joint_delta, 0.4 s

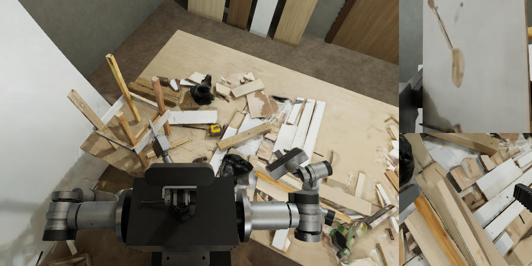R joints 114 -58 -72 -140 43 129 -18, 318 -410 271, 58 -2 -81, 45 -82 35, 92. L joints -99 -110 144 -37 111 97 -19, 519 210 236, 84 46 29, 15 32 -94, 47. Camera -144 -38 1314, 49 -1 -87, -1 -100 1

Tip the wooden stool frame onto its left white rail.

L541576502193411396647456
